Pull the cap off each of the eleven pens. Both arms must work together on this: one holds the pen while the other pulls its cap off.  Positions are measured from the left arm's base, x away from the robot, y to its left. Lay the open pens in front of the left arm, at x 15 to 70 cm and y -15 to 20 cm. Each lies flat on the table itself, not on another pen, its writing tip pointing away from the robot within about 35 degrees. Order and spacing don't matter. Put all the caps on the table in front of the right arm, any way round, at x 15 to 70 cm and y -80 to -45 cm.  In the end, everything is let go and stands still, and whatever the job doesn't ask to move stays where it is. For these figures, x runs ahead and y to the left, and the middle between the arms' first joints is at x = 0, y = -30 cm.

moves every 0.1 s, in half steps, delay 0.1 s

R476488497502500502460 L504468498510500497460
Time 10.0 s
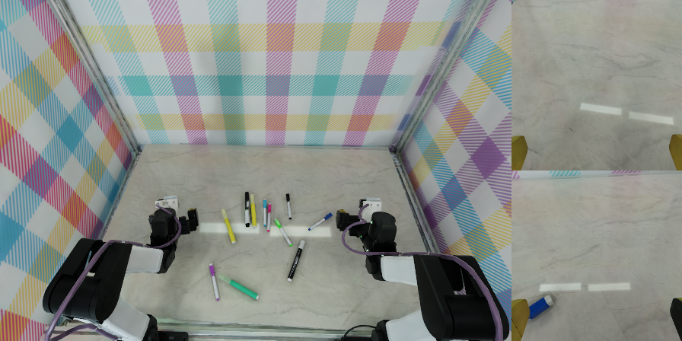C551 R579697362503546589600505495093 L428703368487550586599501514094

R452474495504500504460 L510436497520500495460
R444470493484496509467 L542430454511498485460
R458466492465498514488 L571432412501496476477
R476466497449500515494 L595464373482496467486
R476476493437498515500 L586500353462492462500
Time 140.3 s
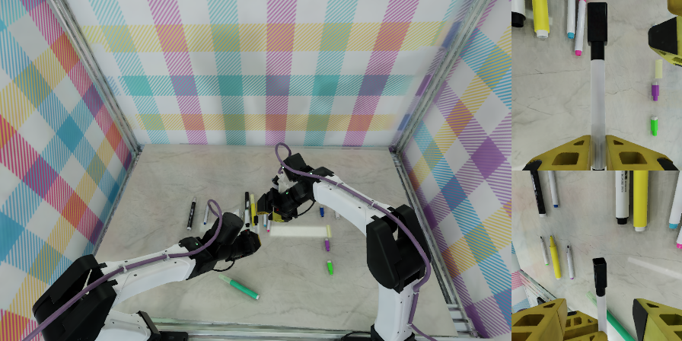C551 R500688355434575498575566494043 L497695335556571542578438500009

R458554506
R466542510
R481524513
R493516514506502498500
R499512512
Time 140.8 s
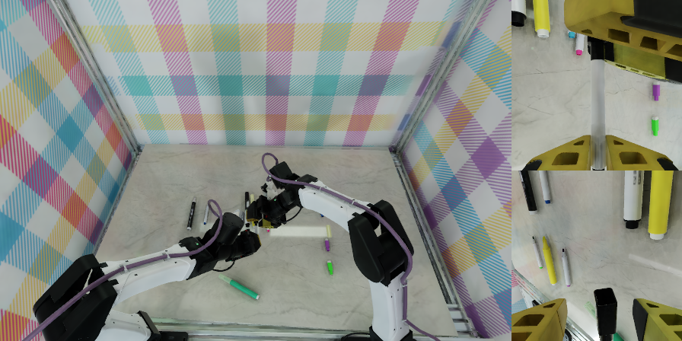C551 R493695354434575495575566495043 L497695335556571542578438501009

R501512510
R501514510
R501514510
R501514510
R501512510
R501512510
R500510508
R500508508
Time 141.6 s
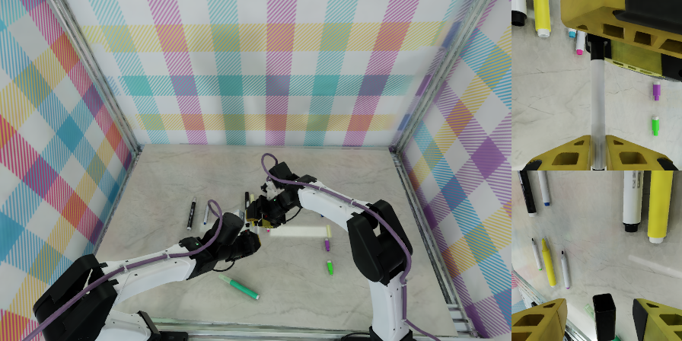C551 R493696354434575496575566495043 L497695335556571542579438501009

R500506506
R500506506
R500506506
R500506506
R500506506
R500506506
R500506506
R500506506
R500504504
hold
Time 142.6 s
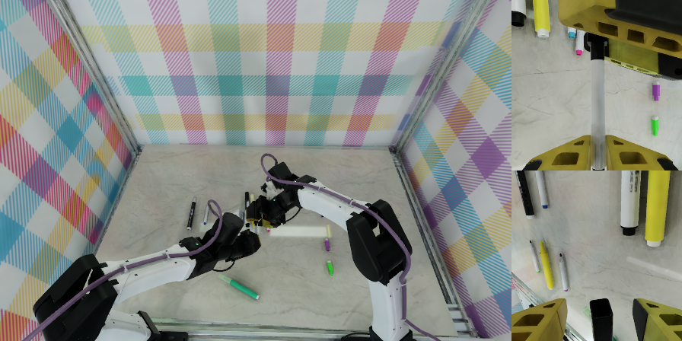C551 R493697355435576497576565495043 L497695335556571542578438500009

hold
hold
R500500502500500500460
R500500502500500500460
R500500502500500500479
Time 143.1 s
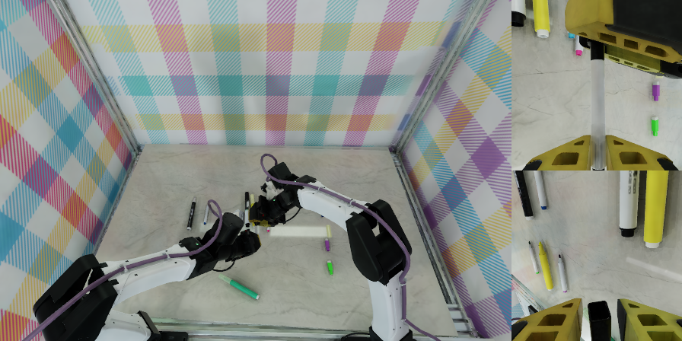C551 R493697355435576497576565495016 L497695335556571542578438500009

R500500500500500500491
R500500500500502500491
R500500500500500500491
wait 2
R503496514504504502491 L499506490496502502493
R503492528510506501491 L501512480492506502493
R506488546518508501491 L502520466486510505493
R509480566524512503491 L501530452482514505493
R510472584532514502491 L501538436474518507493
R513464601540518504491 L498546420468522510493
R519454623548522505491 L497554404462526510493
R524444641556526505491 L496562386457532512493
R579450626552524491491 L452560416461528522493
R632458611545522478491 L409554449466526532493
R676462577530516466491 L367546487474520543493
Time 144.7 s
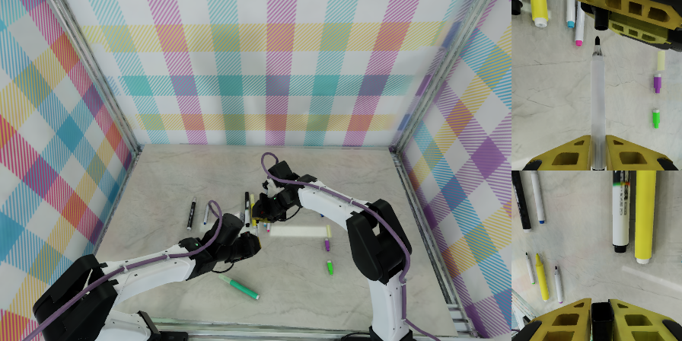C551 R497697362438578507578563497010 L495698331556575535580440500009

R687472508510502457491 L352514538494510542493
R680476458495492452491 L361492553504512540493
R679484436487488451491 L371478563510516538493
R682492424481488449491 L371476567512516537493
R692500422477490447491 L369482567510516542493
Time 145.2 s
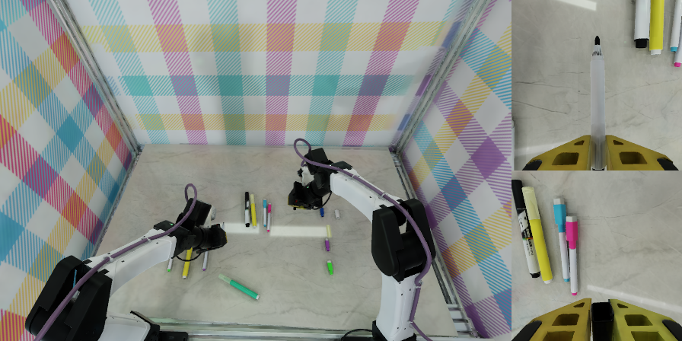C551 R529697369458590515590543494010 L466702342536587533592460504009

R694504418475492447491 L365490567508514544493
R692506412473490447491 L365498569506514546493
R668524413473490449491 L363502569506512546493
R646542414473490451491 L364502571506512546493
R592560427476490465491 L381522564506510542493
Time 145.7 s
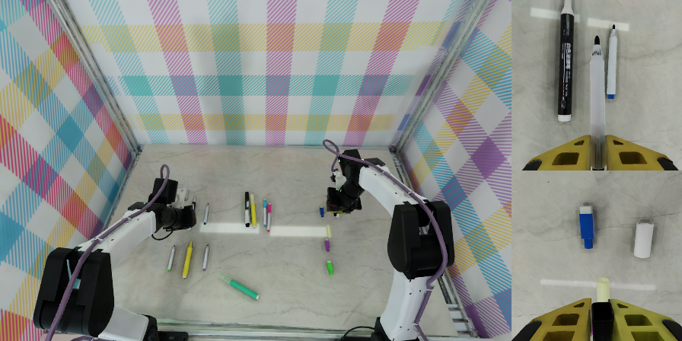C551 R563701363486599506598515491010 L439700359517589542598481501009

R555570441483490477491 L399540557506510540493
R530562460489492487491 L440560537504510530493
R521556473492494492491 L469568528505510520493
R517544479494496494491 L489560515503508512493
R515536477494498496491 L492552504500504508493
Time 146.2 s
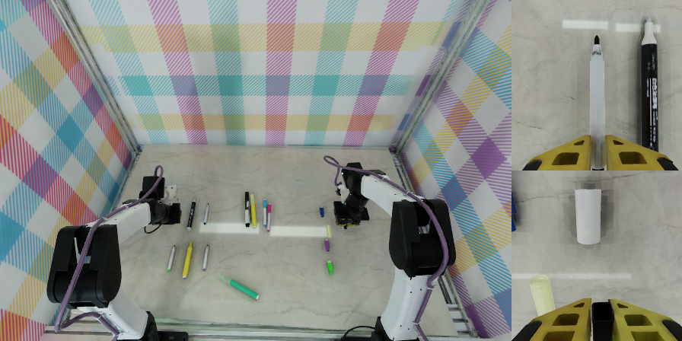C551 R570711358496600500600504494010 L425709367503590544600498498009

R515532473492498496491 L494536506500502506493
R514530469490498497491 L494528504
R514530467488498497491 L496526502
R514530465488498495491 L496530496
R514524465488498497491 L496532494496502504493
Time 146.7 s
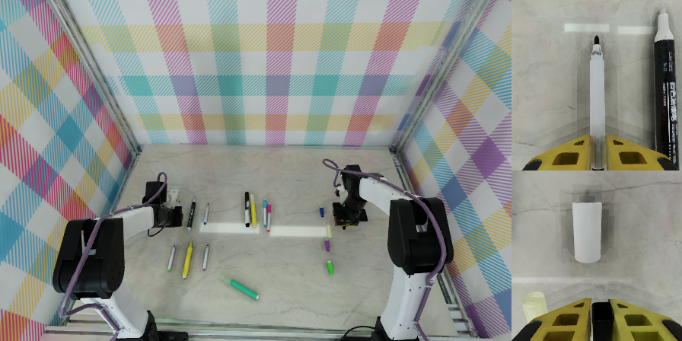C551 R570714359496600501600504494010 L424714369502589546600499498009

R514520465488498497491 L496532492494502504493
R514518465488498497491 L496526492494502504493
R514518463488498497491 L496520494494502504493
R514518463488498497491 L496516492494502504493
R514518463488498497491 L496516492494502504493
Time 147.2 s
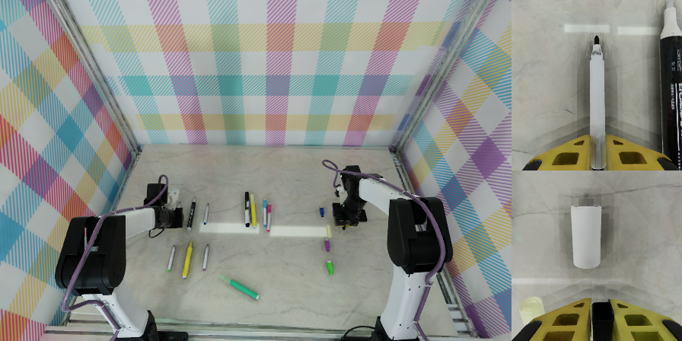C551 R570715359496600502600504495010 L424716369502588547600499497009

R514516463488498497491 L495518490494502504493
R514516463488498497491 L497518490494502504493
R514516463486498497491 L495518488492502504493
R514516463486498497491 L495518490492502504493
R512512467488500497491 L495516490492502504493
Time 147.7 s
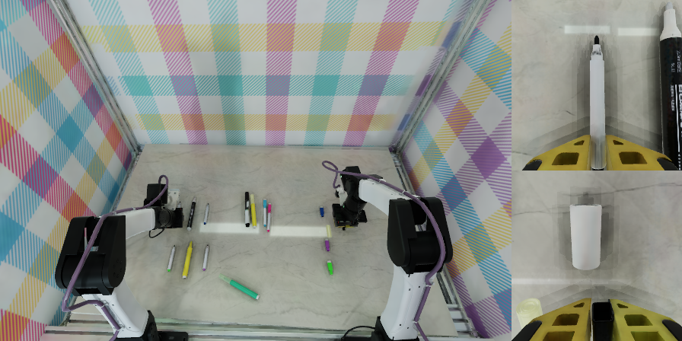C551 R570716359497600502600503495010 L424716369502588547600499497009

R512510469490500497491 L495516490492502504493
R512510469490500497491 L495516490492502504493
R512508471490500497491 L497516490492502504493
R513506473490500497491 L497516490492500504493
R513506475490500497491 L497514490494500502493
